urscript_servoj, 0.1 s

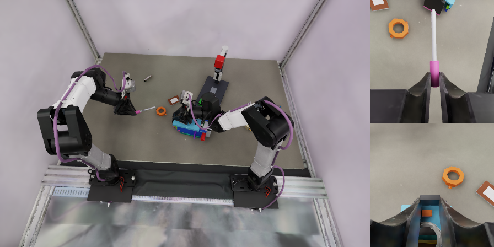R joints 39 104 42 44 -37 -13, 284 52 93, 20 95 -25, 98 -20 0, 26. L joints 9 86 65 -70 53 77, 257 230 153, 11 -79 -60, -94 -28 20, 13. Camera -192 -1 869, 49 1 -87, 4 -100 2
servoj([0.6859, 1.8174, 0.7365, 0.7612, -0.6517, -0.2239]) # right
rq_move(181) # right
servoj([0.1555, 1.5021, 1.1416, -1.2231, 0.9261, 1.3464]) # left
rq_move(218) # left

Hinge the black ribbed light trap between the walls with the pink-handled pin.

servoj([0.6680, 1.8071, 0.7273, 0.7247, -0.6885, -0.2522]) # right
rq_move(220) # right
rq_move(255) # left
